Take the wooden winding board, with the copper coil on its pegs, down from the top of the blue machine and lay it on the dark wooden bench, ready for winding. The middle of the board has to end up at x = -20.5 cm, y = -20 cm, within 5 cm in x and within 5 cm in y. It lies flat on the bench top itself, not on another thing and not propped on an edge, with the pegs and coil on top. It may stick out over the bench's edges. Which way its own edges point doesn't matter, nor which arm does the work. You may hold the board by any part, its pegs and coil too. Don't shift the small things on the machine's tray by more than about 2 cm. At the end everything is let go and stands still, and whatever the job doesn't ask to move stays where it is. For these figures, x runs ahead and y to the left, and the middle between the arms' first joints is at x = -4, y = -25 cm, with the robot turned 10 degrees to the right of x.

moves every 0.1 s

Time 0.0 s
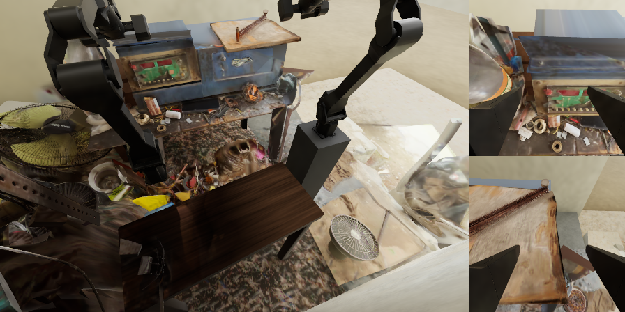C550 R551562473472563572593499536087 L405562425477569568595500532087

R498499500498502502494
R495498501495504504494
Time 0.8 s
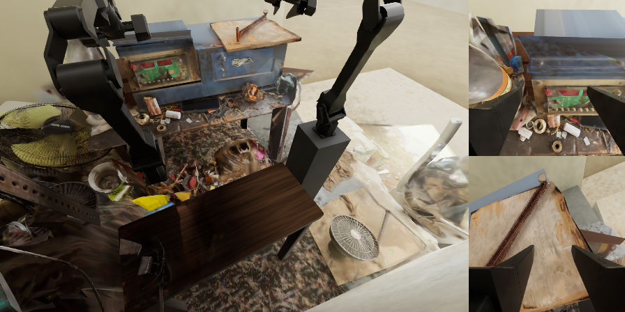C550 R538558473477576561596528503041 L405562425477569568595500532086

R466496497487520510488
R463498499488521510500
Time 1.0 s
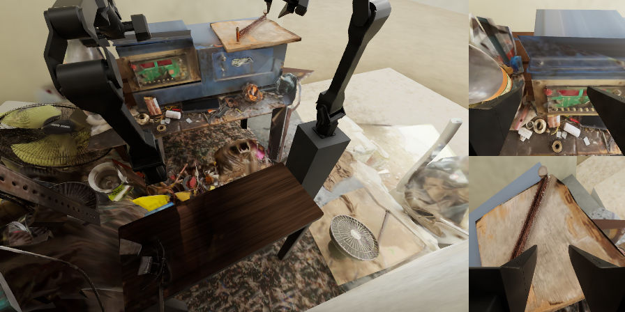C550 R533558473479579558594532491041 L405562425477569568595500532086

R462503503490519508500
R463507507492517506500
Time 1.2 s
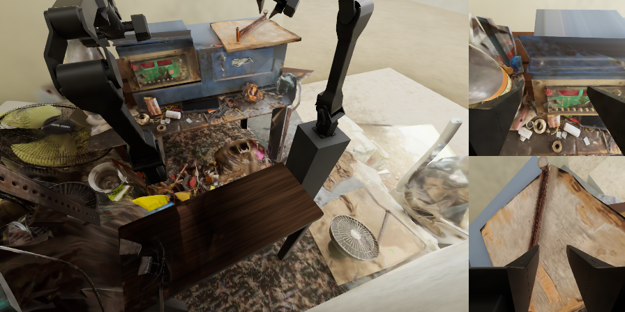C550 R523559474483582554589537472035 L405562425477569568595500532086

R470508508494513504500
R476507507496510503500
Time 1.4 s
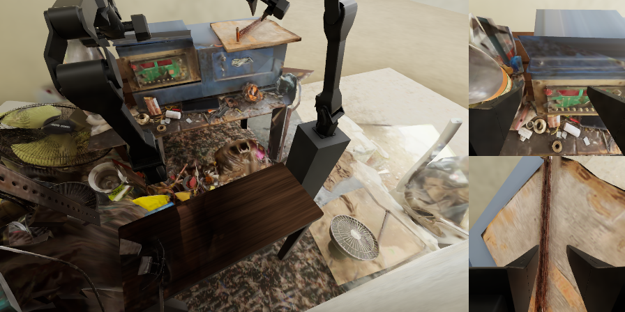C550 R518561475486584552585537462035 L405562425477569568595500532086

R485504504498506502500
R490503503499504501500
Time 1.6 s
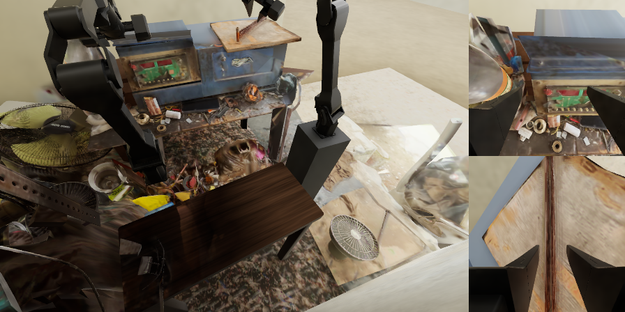C550 R515562476487585552583538459035 L405562425477569568595500532086

R495501501
hold
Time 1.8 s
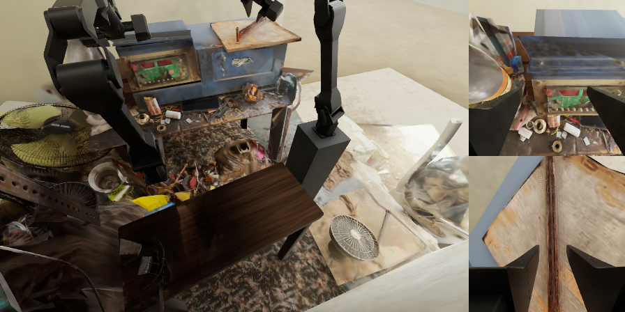C550 R514562477488585552583537458035 L405562425477569568595500532086

hold
hold
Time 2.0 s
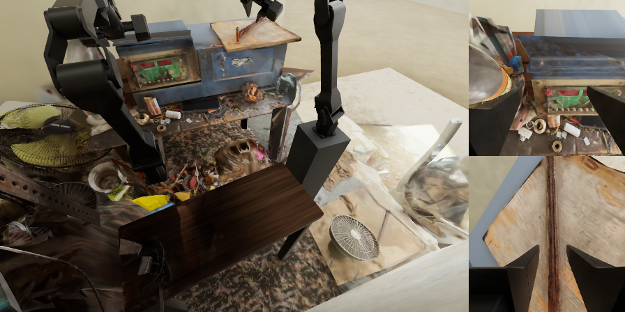C550 R514562476488585552583537458035 L405562425477569568595500532086

hold
R500501501
R499503501499500499500
R499504501499500498500
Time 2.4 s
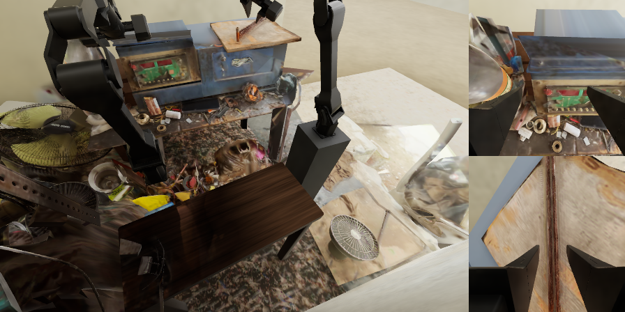C550 R514563477489585551583537458035 L405562425477569568595500532086

R499504502499500498500
R499504502499499498500
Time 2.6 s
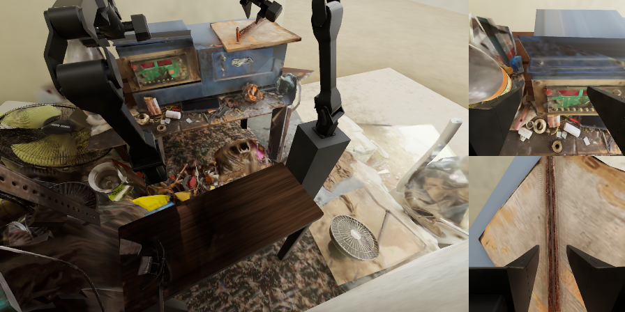C550 R514563477490586551583535457035 L405562425477569568595500532086

R499503502
R500503502500500498500
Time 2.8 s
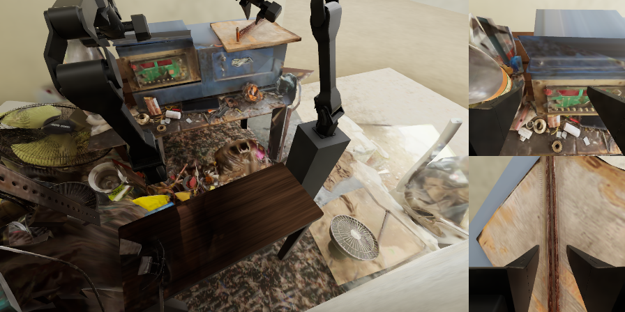C550 R514564477491586550584534458035 L406562425477569568595500532086

R499504501
R499503502499500499500
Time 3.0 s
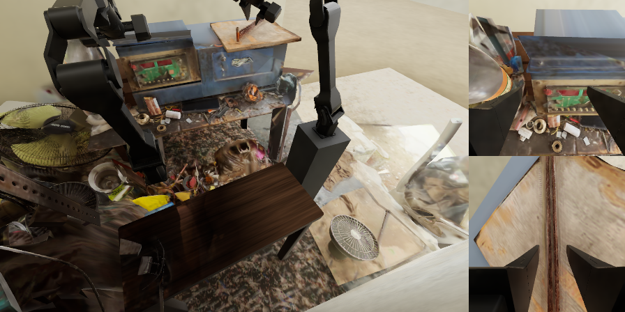C550 R514565478492586550584533457035 L406562425477569568595500532086

R499503502
R499504501499500499500
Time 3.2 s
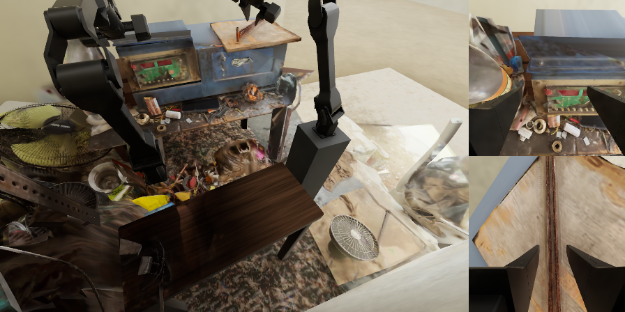C550 R513566478492587549584532457035 L406562425477569568595500532086

R499504501
R499504502499499498500
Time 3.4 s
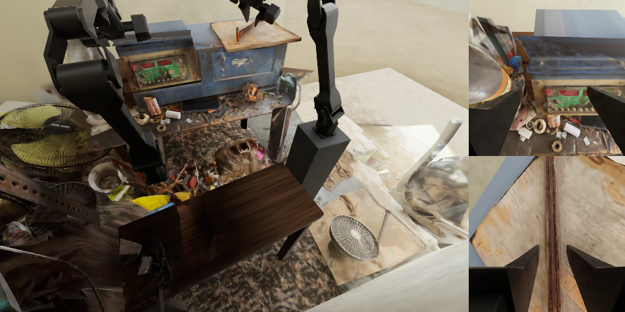C550 R513567478493587549585531457035 L406562425477569568595500532086

R500504503
R499504502
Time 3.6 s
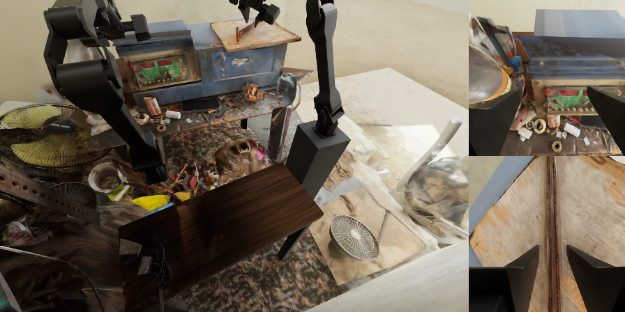C550 R513567479493587548585530457035 L406562425477569568595500532086

R499503502
R500504502
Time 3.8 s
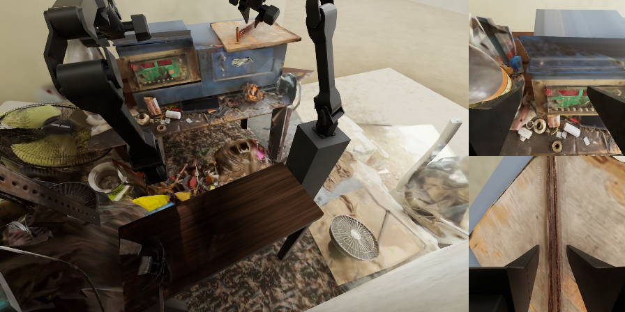C550 R513568479493587548585530457035 L406562425477569568595500532086

R500503501
R500504502
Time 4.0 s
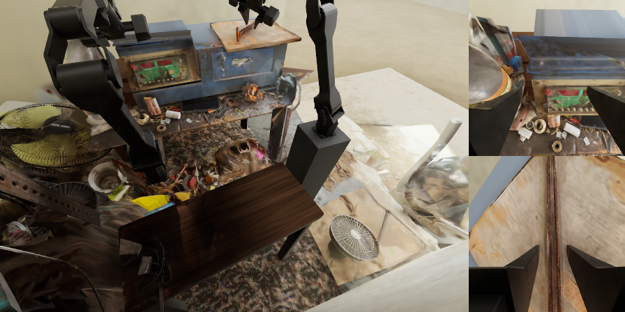C550 R513569479494587548585530457035 L406562425477569568595500532086

R500503502
R500503502
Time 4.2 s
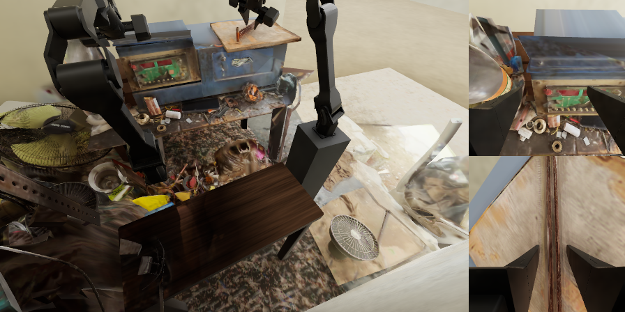C550 R513569480494587548585530457035 L406562425477569568595500532086

R499503501
R499503501
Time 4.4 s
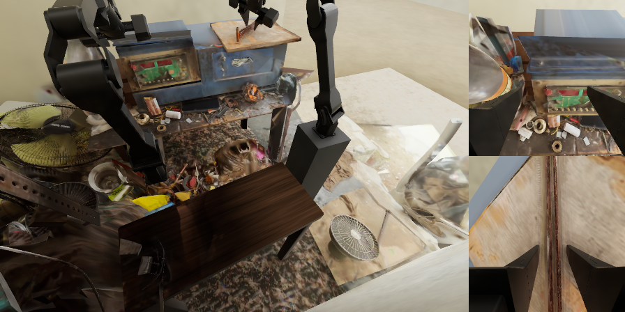C550 R513570480494587549585530457035 L406562425477569568595500532086

R500503502
R500503502
